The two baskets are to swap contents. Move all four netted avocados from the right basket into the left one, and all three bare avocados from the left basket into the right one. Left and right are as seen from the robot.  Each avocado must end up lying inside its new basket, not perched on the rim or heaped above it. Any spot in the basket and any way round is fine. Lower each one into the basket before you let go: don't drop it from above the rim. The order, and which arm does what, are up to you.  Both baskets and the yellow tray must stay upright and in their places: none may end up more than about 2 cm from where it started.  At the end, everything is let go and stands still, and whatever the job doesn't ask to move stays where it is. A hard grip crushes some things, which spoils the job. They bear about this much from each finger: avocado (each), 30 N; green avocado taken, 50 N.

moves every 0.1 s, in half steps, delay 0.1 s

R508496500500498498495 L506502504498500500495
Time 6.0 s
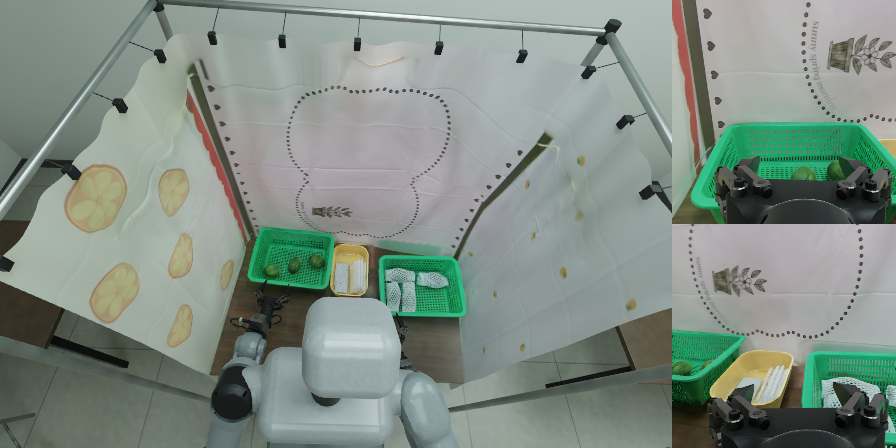C558 R553814352487528595599501514090e589752200 L453817384520529594598498480089e423791228

R514492499502496496495 L512502507498502498495
R530480498504490492493 L529504518494504496492e480516531
R542470498503486488495 L542512526490506497493e475524548
R559454488503480482500 L560510538490508499495
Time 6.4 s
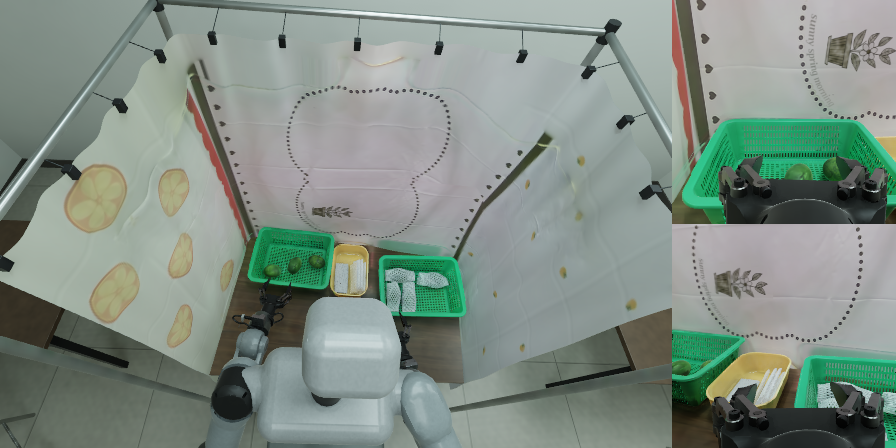C558 R558812352484527595598497518083e592747201 L456818387521532592598496479083e422794233

R567442480503476480500 L571512546488508499500
R564438470499474476500 L577504552490508499500
R558436463497476476500 L577500552492506498500e502540594
R554434457495478476500 L579496551496506500500e498534594
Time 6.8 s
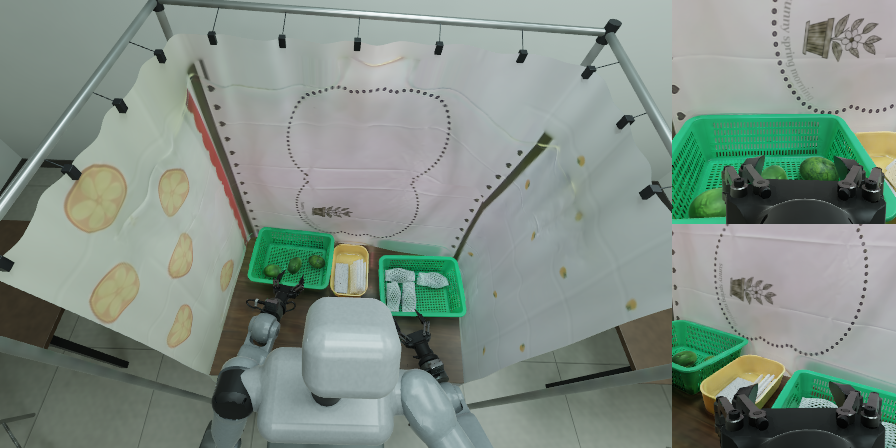C558 R570799348472528592593484533082e600726202 L469820396526540588597493475080e423802248

R555436453490480475500 L581494549498506504500
R551436451486480473500 L579492547498504504500
R549436451484482473500 L579490545500504504500e500516596
R546438457480484471500 L575490542500502506500e464504610
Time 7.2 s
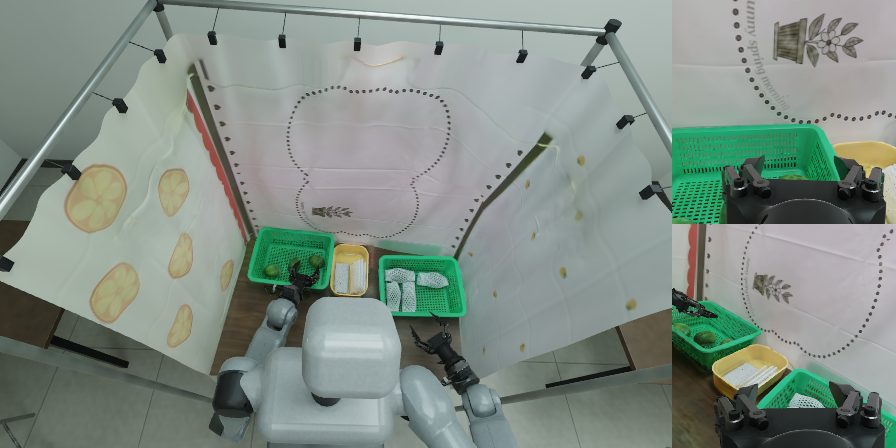C558 R579786339463539584583473549082e593701202 L485818406527542587596495473080e426808266

R544440463476484467500 L572492536501502510500
R539446476472484464500 L574492530503502510500
R537452486468484462500e458420531 L570496526501500510500
R530464500464484460500 L567502518499500512500e490482609
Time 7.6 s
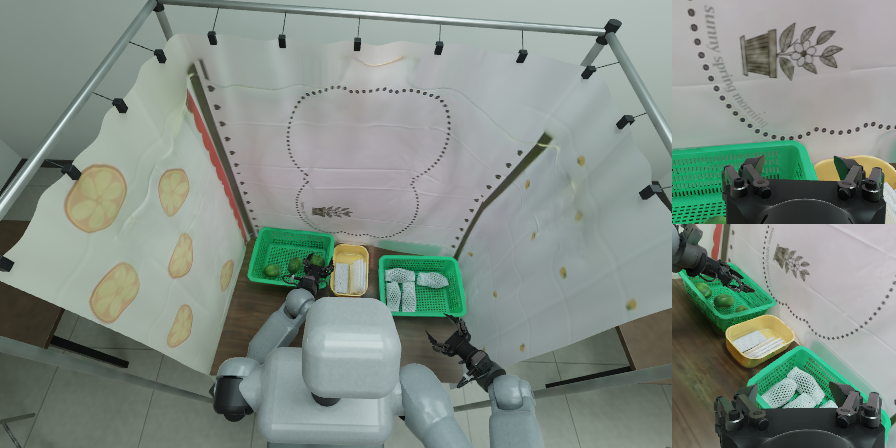C558 R588773332466564569569467565081e581679208 L500817414523543587597501474080e422807290

R531472512463486456500 L563500514499502518500
R527486520461486454500 L554504503499504524500
R526496527459486452500 L552504497498506526500
R520510531457484450500e537418622 L542502492498512530500e476430634
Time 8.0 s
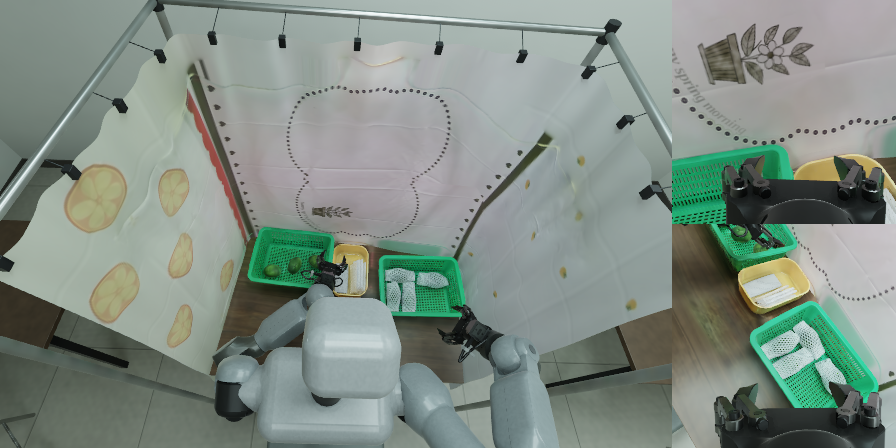C558 R594769335483586549555467577081e580665220 L510817415518547586596512473080e421802309

R518520535457484450500e537420646 L534496492500514534500
R513528543459482452500 L524492493504518536500
R517536543459480450500 L523492489504522538500e489388623
R513550549463478454500 L512490493504524540500e491370621
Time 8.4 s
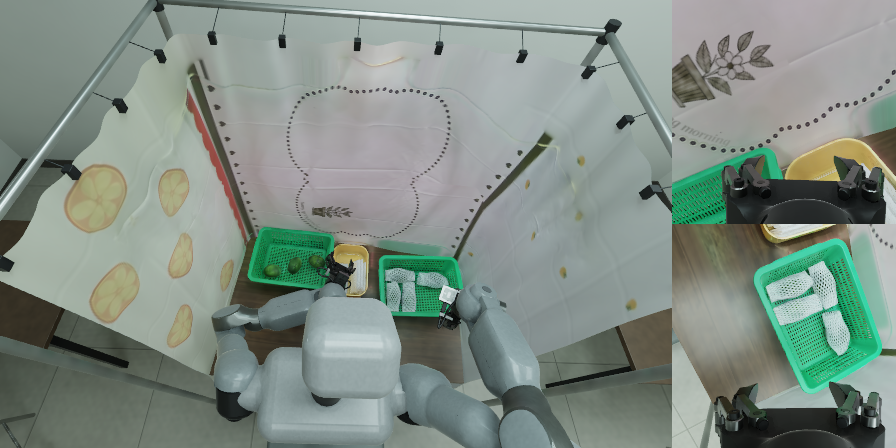C558 R600773342514597521537475589081e584649250 L516817412516553584587533463080e418786334

R509558558465476458500 L508482500506526540500
R504574566470474468500 L500484500506528540500
R501586576475472475500e450520711 L502484498504530538500e513344579
R501600582483478489500e467542682 L498482498504532538500e520334567
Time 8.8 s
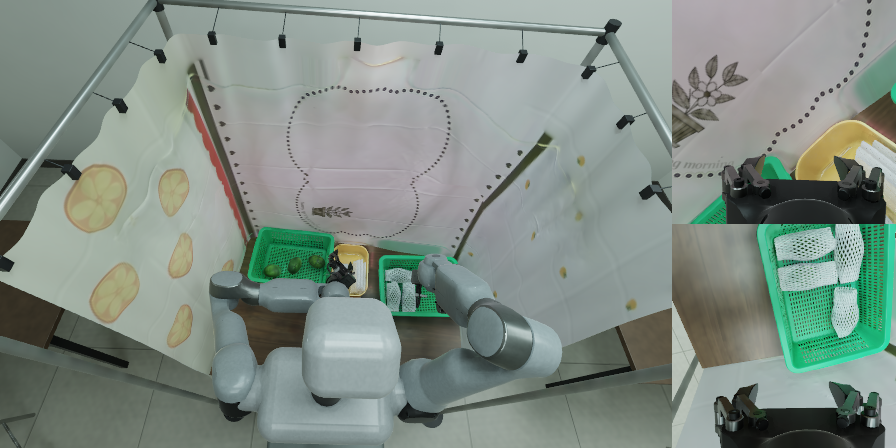C558 R602784356538592506516487598081e580644291 L517815411516556582566555449080e418759354

R501604588492484498500 L494482500504534536500
R509608584502490506500 L490490497500534534500
R511612583509494514500 L486494495498534534500e531346518
R518612573511498519500 L481494491496532532500e530354506
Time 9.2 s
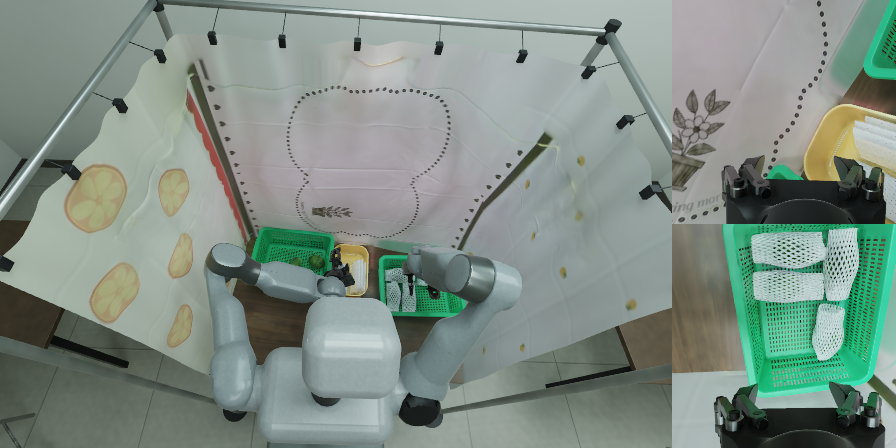C558 R603804375538592510505488599081e580655319 L516813410522560577536568436080e422729363

R526610575517502523500e562580560 L475494489494530528500
R529592556517506521500e557568541 L477498489493524522500
R530572538515506517500 L479500491495516518500e527418488
R520548525511504513500 L486502493497510512500e538428492
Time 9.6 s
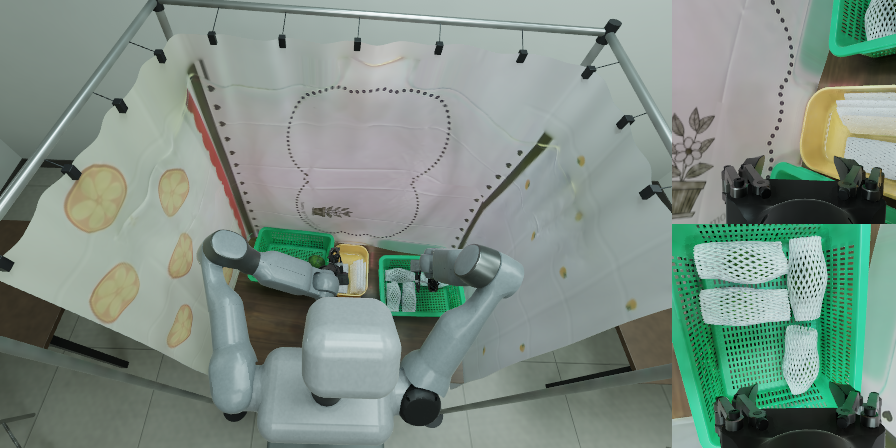C558 R607824391522595523508474596081e592669330 L512812408524569568509569428080e426706363

R517532511506504508500 L490498495498506508500
R508514508 L492502496
R504506500 L498502496e510486497
L498504496e510488497
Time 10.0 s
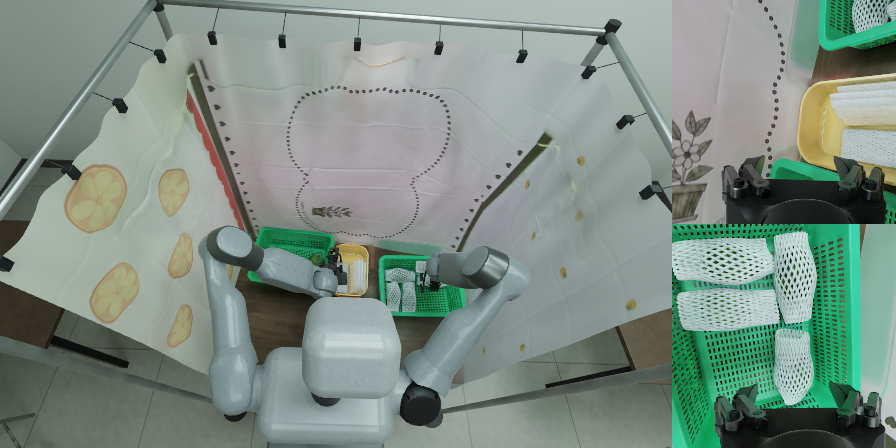C558 R609828393520595526510472595081e597674331 L511812408524570567505568427080e430699362

hold
hold
hold
hold
hold
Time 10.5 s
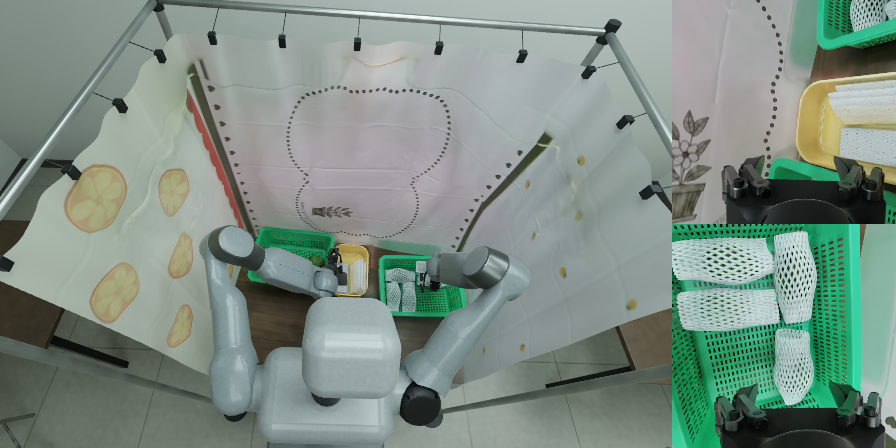C558 R609828393520595526510472595081e597674331 L511812408523570567505568427080e431698361

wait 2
R502512506
R505524510
R511552515498496500500
R515576523498492500500
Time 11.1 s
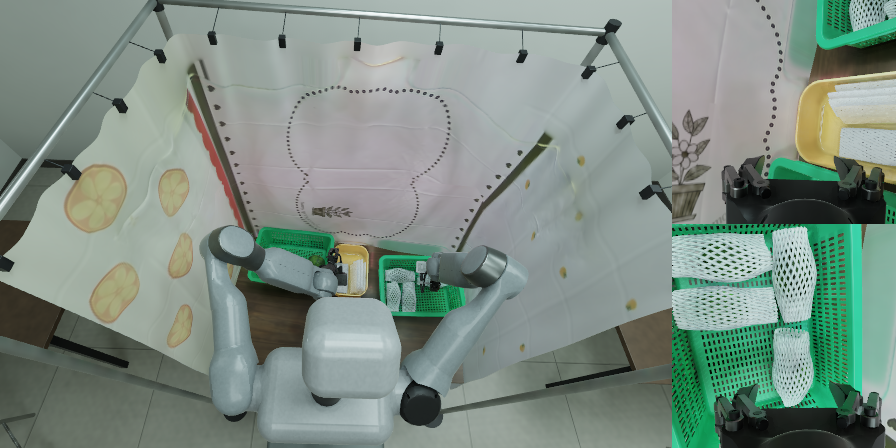C558 R610832395519595526510472595081e598678334 L511812407523570567505568427080e431698361

R519594523
R519600521
R515582515
R511562509
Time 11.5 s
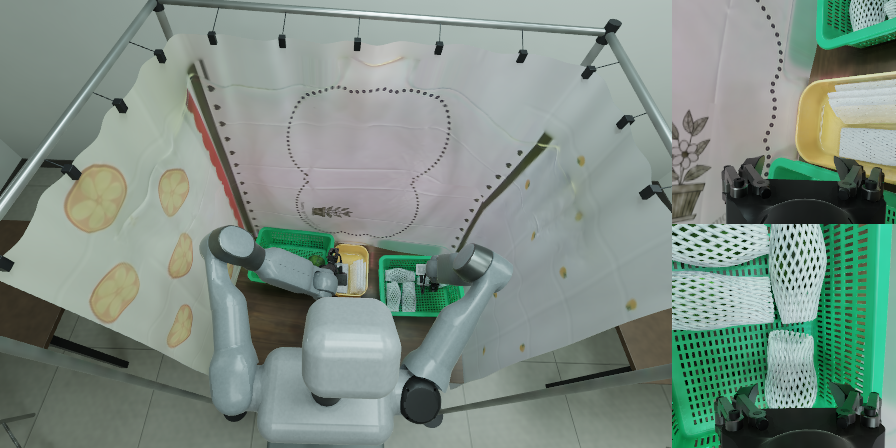C558 R614849400519595526507472596081e599691342 L511812407523570567505568427080e431698361

R507544510
R504534508
R502518504
R498506500
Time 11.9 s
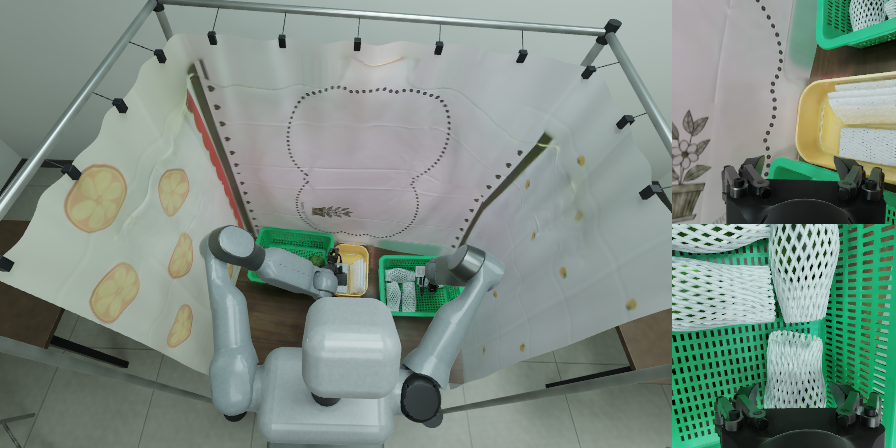C558 R616857401519595526507473596081e599699346 L511812407523570567505568427080e431698361

Re492498504
hold
hold
hold
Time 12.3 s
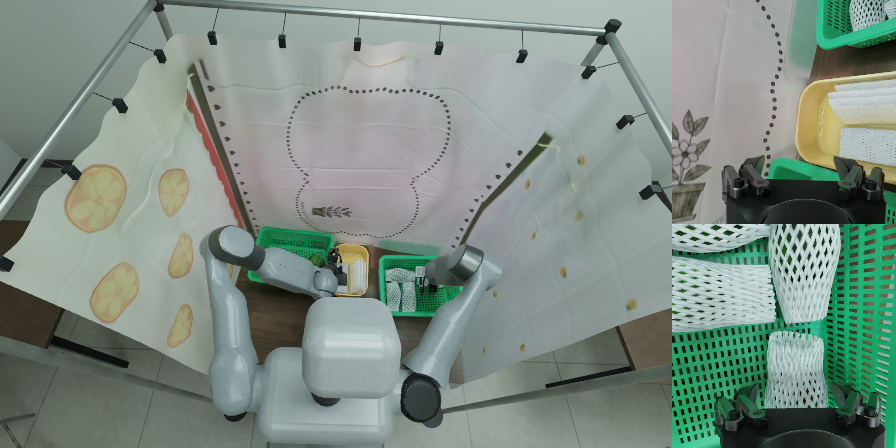C558 R616857402519595526507472596081e598700346 L511812407523570567505568427080e431698361

hold
R498500502500500500495
R500500500500500500495
R500500500500500500492
R500500500500500500492
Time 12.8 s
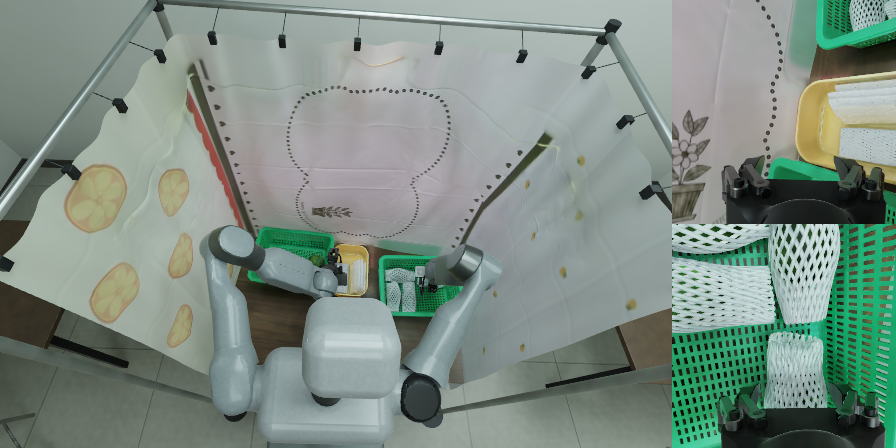C558 R616857402519595526507472596077e598700346 L511812407523570567505568427080e431698361

R500500500500500500492
R500500500500500500492
R500500500500500500492
R500500500500500500492
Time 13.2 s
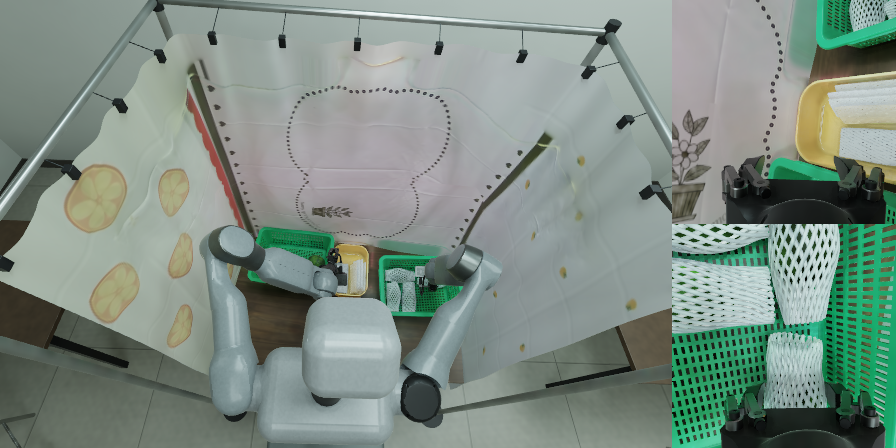C558 R616857402519595526507472596065e598700347 L511812407523570567505568427080e431698361

R500500498500500500492
R500500498500500500492
R500500498500500500492
R500500498500500500495
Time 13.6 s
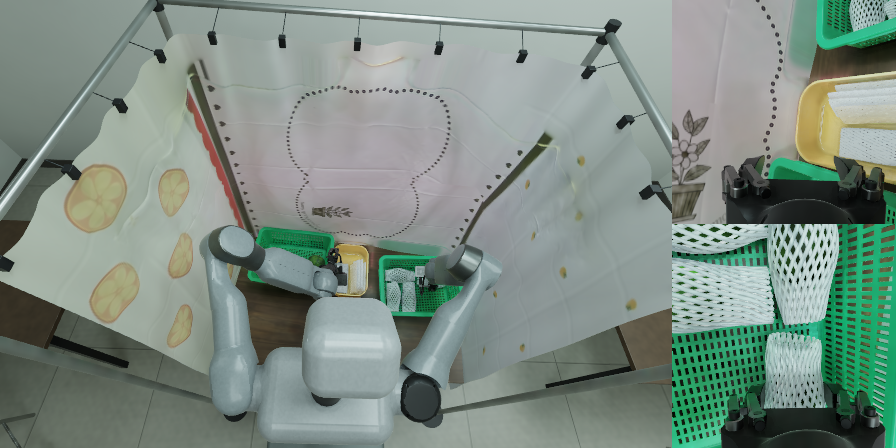C558 R616857402519595526507472596063e598700347 L511812407523570567505568427080e431698361

R500502498500500500506
R500488498 L498500500500508504500
R500474500 L498500498502516506500
R502436504 L494502494507530514500e527448484
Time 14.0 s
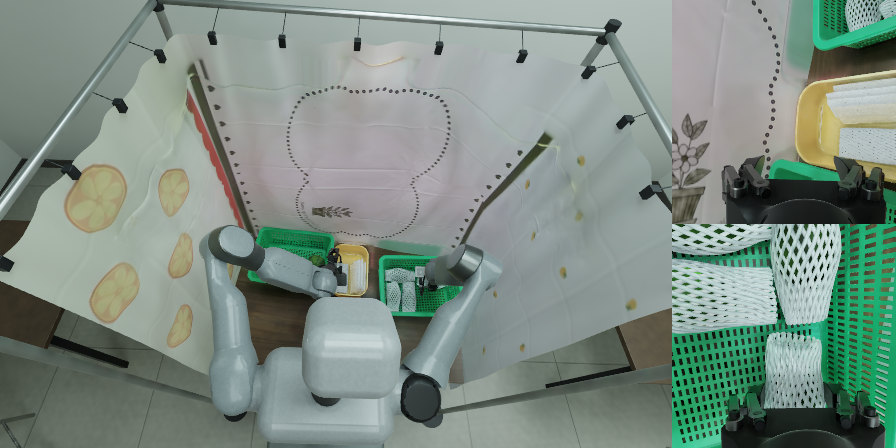C558 R615856400519595525507473596063e598696345 L511812408526570567499569428080e433694360

R503406510 L491506490509544521500e537438482
R497384514500508508500 L486504493514558529500
R491374513495516516500 L484506493516564531500
R471386520495522522500e495428454 L482506493516566533500e507462482
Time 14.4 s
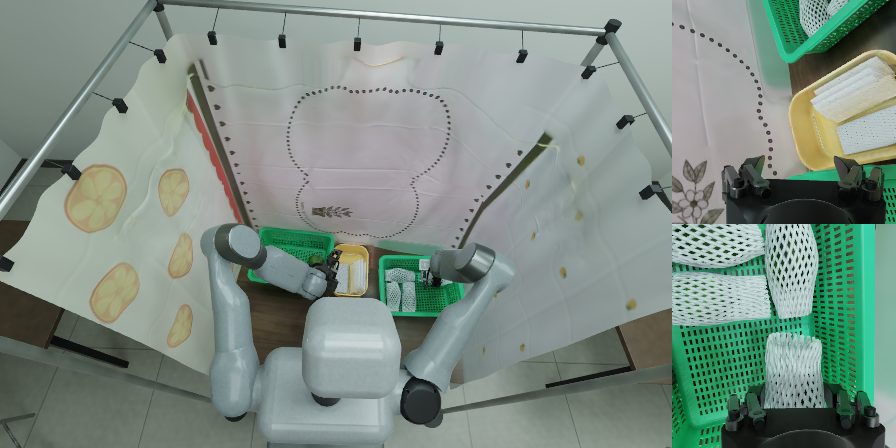C558 R614836399514597520514479597063e598684338 L511813405540570559458572444080e438684357

R453404525495526522500e492448466 L482506495516568533500e495474484
R421436523490530529500 L484504499516566531500
R391460528488536537500 L484504503518564533500
R375484527485542543500 L486502503518566533500e505482488
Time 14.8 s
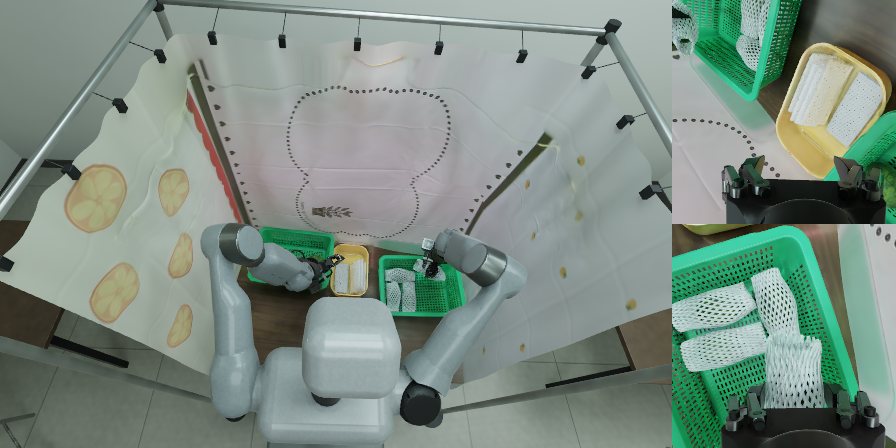C558 R601824400498599511537490593063e598677334 L510814403550574545426563479080e441678353

R369500522481548547500 L484502503518566531500e486490493
R367506518479552551500 L486498507516556525500
R369506516477552553500e510554527 L490502505513550523500
R373508516477552553500e508554528 L492500506511534515500e480502501
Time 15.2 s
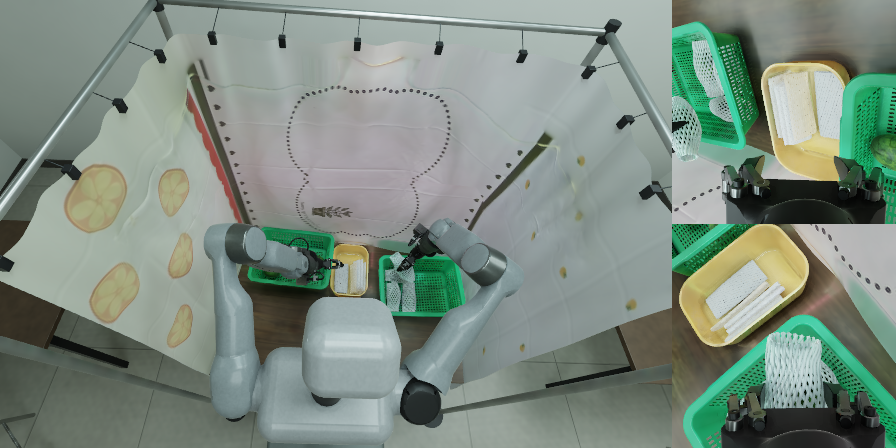C558 R568822404460592502567528568063e601687338 L509815401551581528415544528080e443674351

R375512515477550549500 L492500506507518510500e450512505
R368510512477548549500 L504496502502506502500
R366510512477548549500 L510496501
R364508508479544545500e495550522 L506496504e452518507
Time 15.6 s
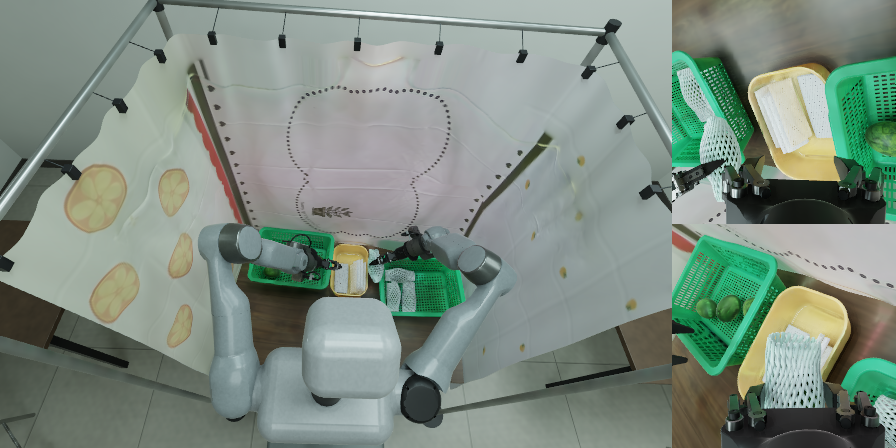C558 R544823407434575508571559539063e603697342 L507815401549583526415539536080e440675351

R364510502479540543500e488548527 L504498504e438526508
R372498496484530533500 L508496502
R379484489488524527500 L510496501
R407458485493512516500 L502496506e452524505
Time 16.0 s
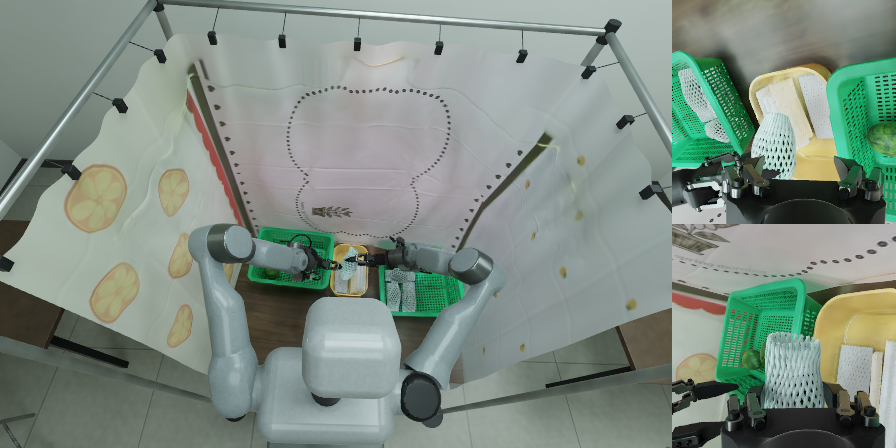C558 R518823409420556520559580511063e603705345 L508815401549583526415539536080e434678352

R435446480496504506500e523490481 L498498506e438530506
R461448490e534494472
R474450496
R490474501
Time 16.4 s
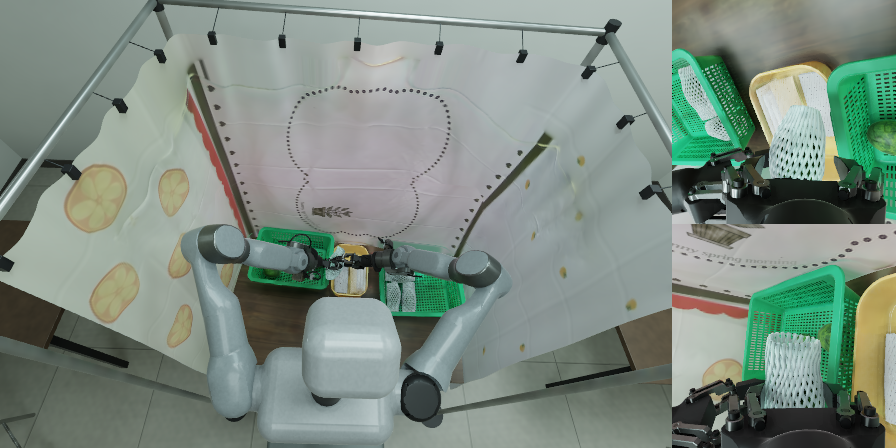C558 R506816405418553522555583506063e606704342 L508815401550583527415539536080e429680353

R496486504 Le470516502
R500494506 Le472516502
R500494504
R500494504
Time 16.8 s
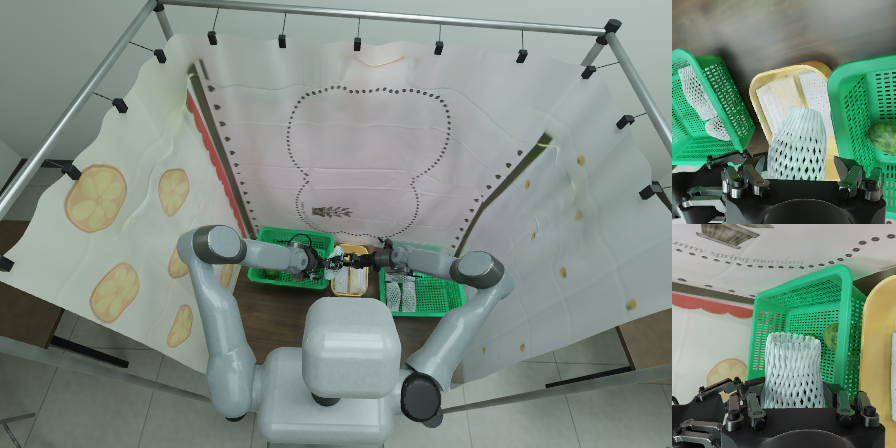C558 R506814405418553522555583506063e607704342 L508815401550583527415539536080e426682353

R500496506
R500496504
hold
hold
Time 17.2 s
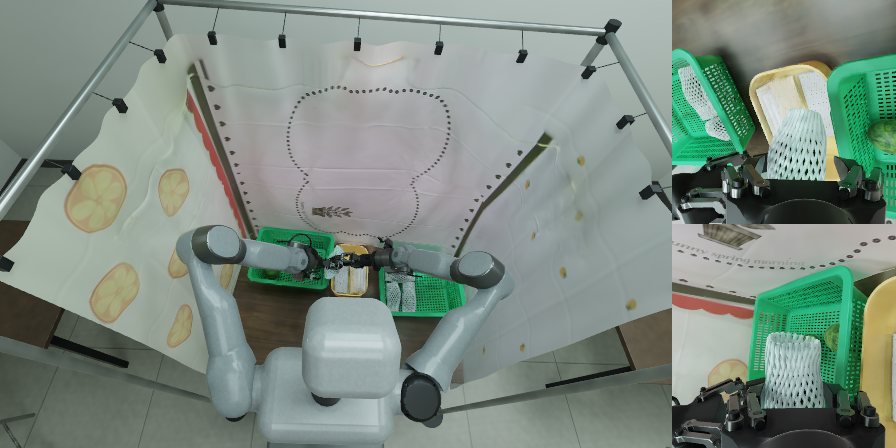C558 R506813405418552522555583506063e607703341 L508815402549583527415539536080e425682353

L500500500500500500495
L500500500500500500495
L500500500500500500492
L500500500500500500492e486508501
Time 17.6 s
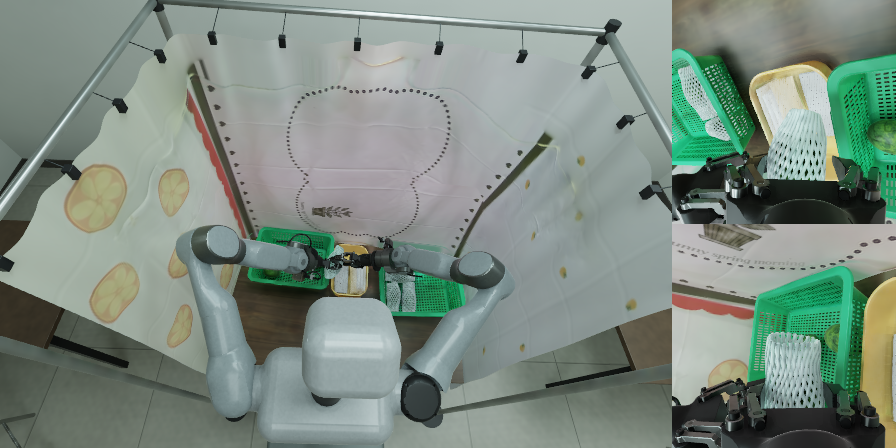C558 R506813405418552522555583506063e607703341 L508815402549583527415539536075e425682353

L500500500500500500492e486508501
L502500500500500498492
L500500500500500500492
L498502500500500500492
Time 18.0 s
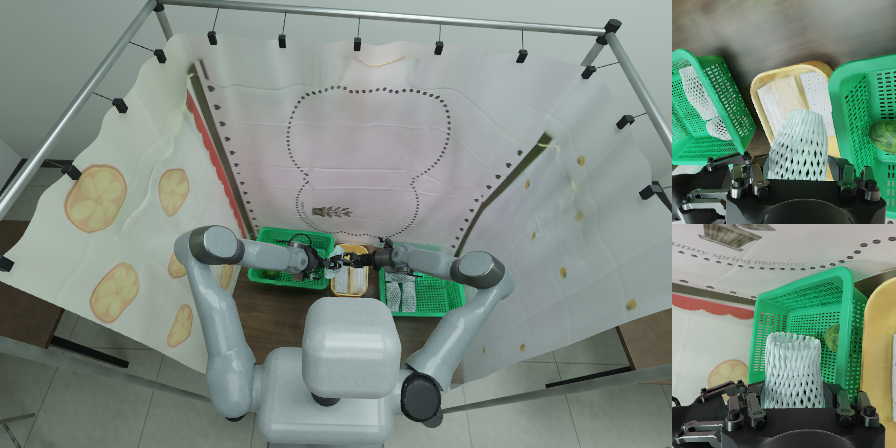C558 R506813405418552522555583506063e607703341 L508815401550582526416539537065e424683353

L496502502500500500492
L496502502500500502492
L496502500500500502492
L496502500500500500495
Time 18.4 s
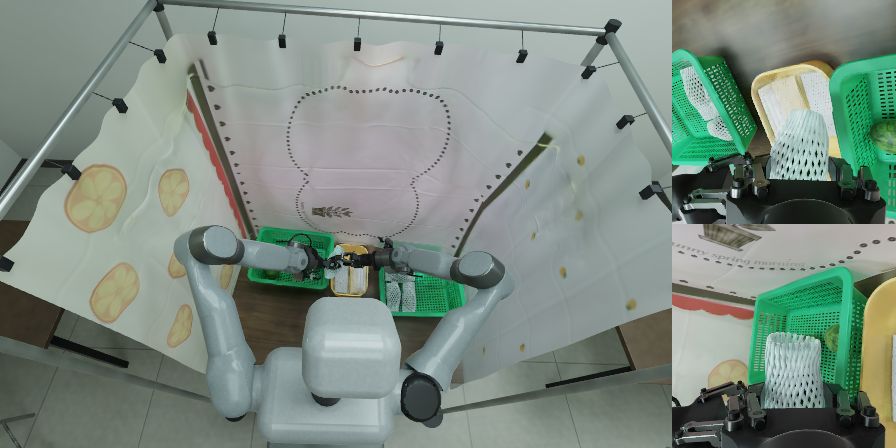C558 R506813405418552522555583506063e607703341 L508814401550582526416539537061e423683353

R498500500500500500517 L498500500500500500506
R500500500500500500517 L498500500
R508496498500498500512e525516484 L486502507
R518494493e535518476 L477502515e472512498
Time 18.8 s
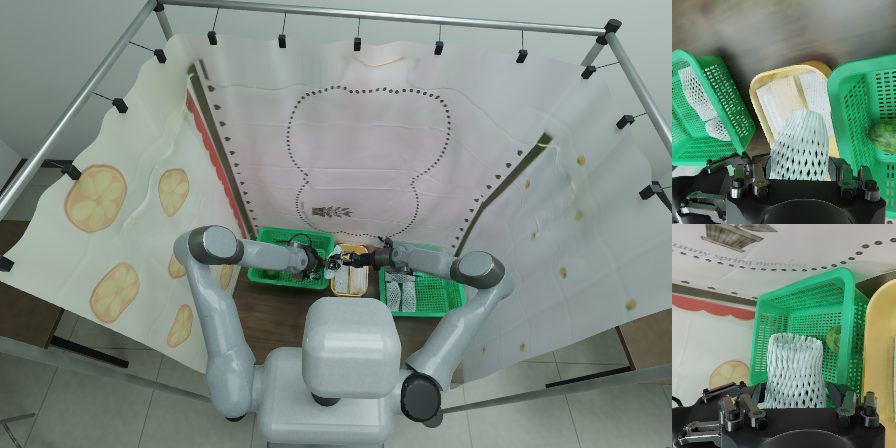C558 R505812405418552522555583507077e608703341 L508815402550583526416539537061e423683353

R540478496 L446504537504506504500e461512492
R555468489 L427502552506514508500
R562456490492496502500 L400504572513530521500
R560450490484490505500 L385504585520542531500
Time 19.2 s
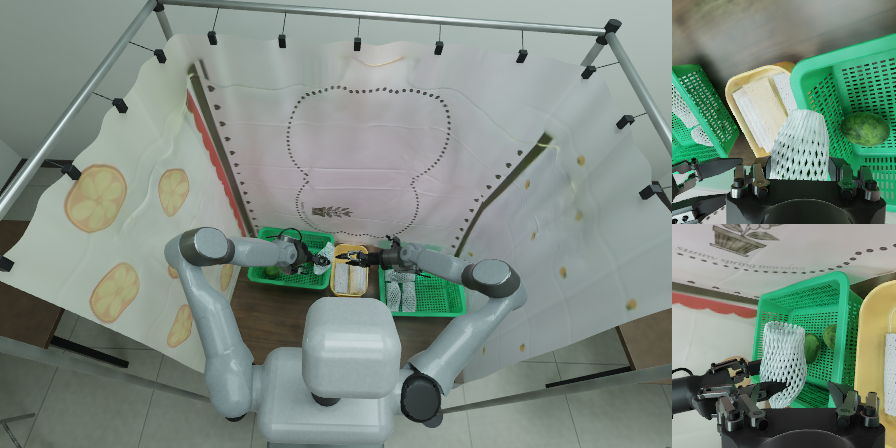C558 R514806401416552517553584505079e615703334 L493817410546586523419530550061e418685352

R549464507490492503500 L379504589524552537500e506496502
R533478512496496500500 L379504587524558541500e508504506
R514494503e484480507 L383508585524558541500
R506500502e483478511 L385512583524558541500
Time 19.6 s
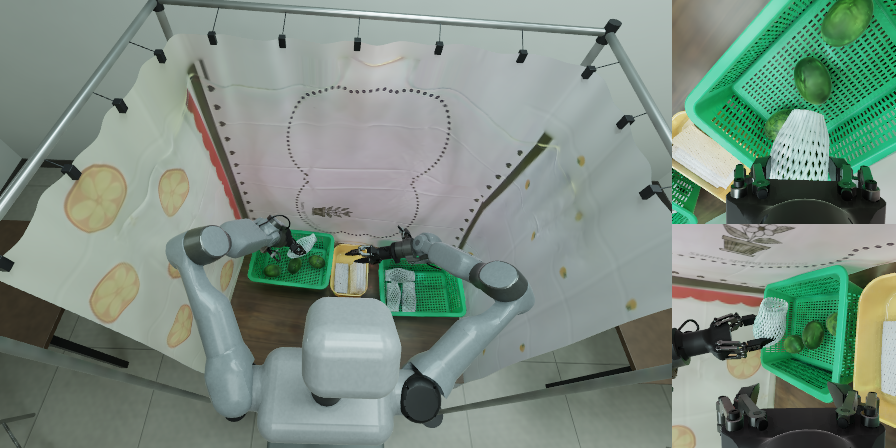C558 R521800402414551511551586503079e616701332 L471819424532592522440502580061e420685352

R502508498 L402532570522552535500
R500506498 L413552559520544531500e510546525
R500504498 L442586533514536525500e506568532
R500504498e486486509 L465604524511528519500
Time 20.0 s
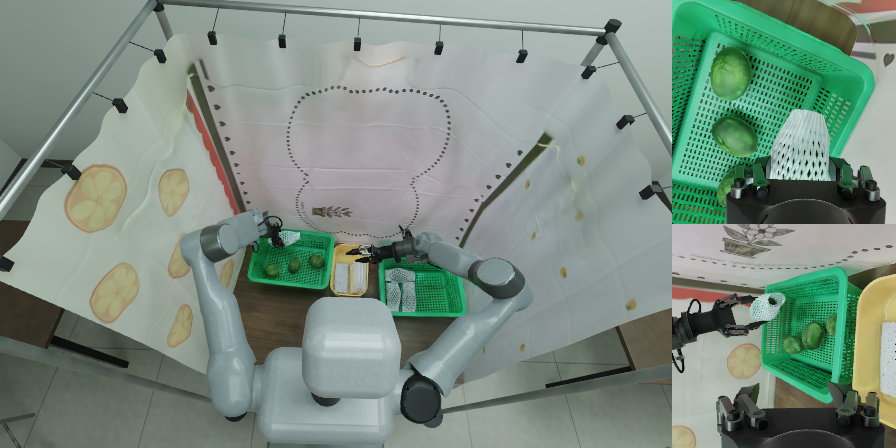C558 R521800402415551511552586503079e614698333 L452828437517594528476477594061e424691357

Re483484509 L486606507505516512500
R500504498 L498600500500506504500
L500574502e489568513
L502552502e482552505
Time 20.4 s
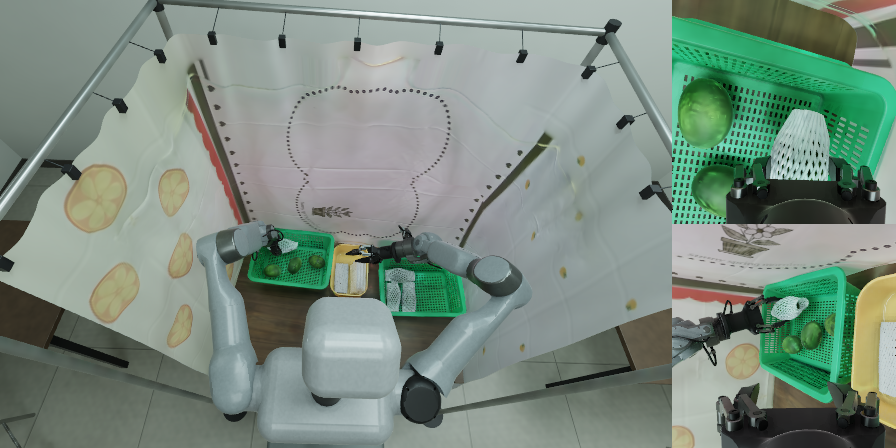C558 R521800402415551511552585503079e612697334 L448851438513595529488473595061e427707363

L508532508
Re485484509 L508526508
Re484486507 L506512504
L510502503
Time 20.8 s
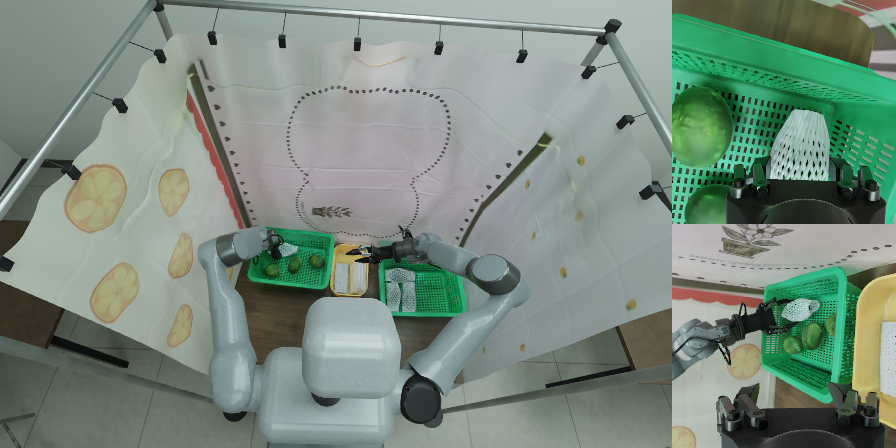C558 R521800402415551511552585503079e611696335 L448856439513595529487472595061e425714364

L510500501
L510500501
L510500499
L510500499
L508500500
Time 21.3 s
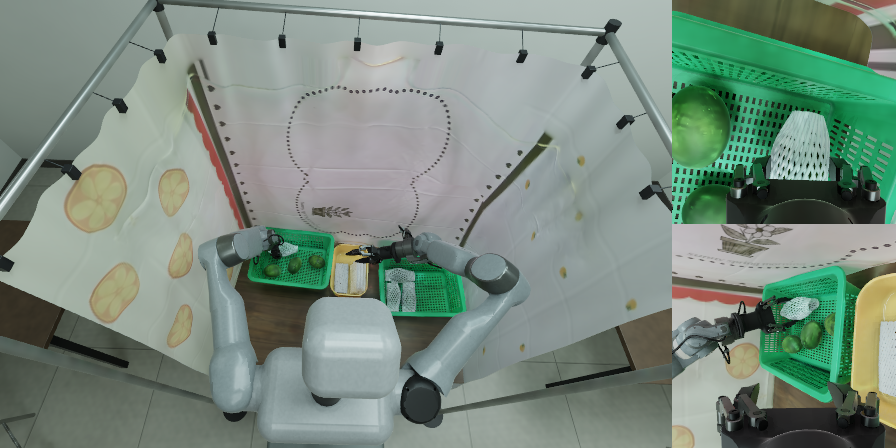C558 R521800402415551511552585503079e610695335 L448856439513595530487472595061e425715364

L506500498
hold
hold
hold
L502500498500500500514
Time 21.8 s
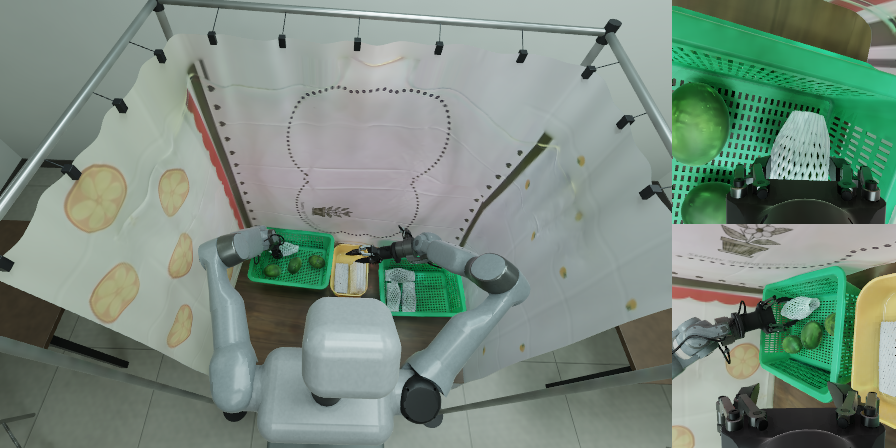C558 R521800402415551511552585503079e610695335 L449856439513595530487472595061e425714364

L500500498500500500513
L498488496500500500509
L494476496
L489452489e469458484
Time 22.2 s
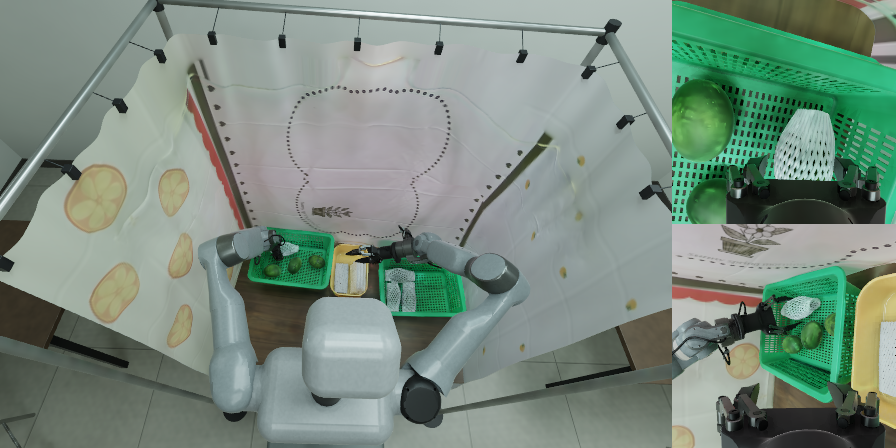C558 R521800402415551511552585503079e610695335 L450854438514595529488472595073e424711363

L483436481e463442478
L496412474
L506398466
L522410463500518500500
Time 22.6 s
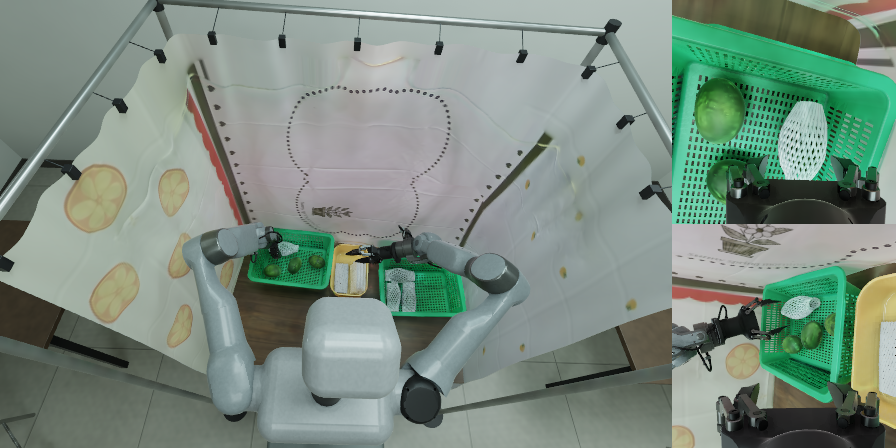C558 R521800402415551511552585503079e610695335 L450840434514594530487472595073e420701359

L538430460500536502500
L560460462500550502500
L578478469500560500500e520488501
L587506473498562502500e525516517
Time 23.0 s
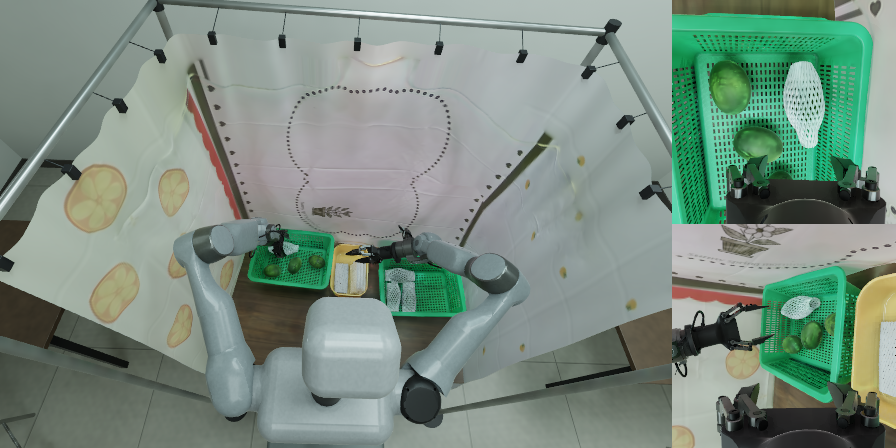C558 R521800402415551511552585503079e610695335 L461828426522594524517472594073e422689356

L597518484500562500500
L584540495500540498500
L556554507502518500500
L529548508502506502500e499552518
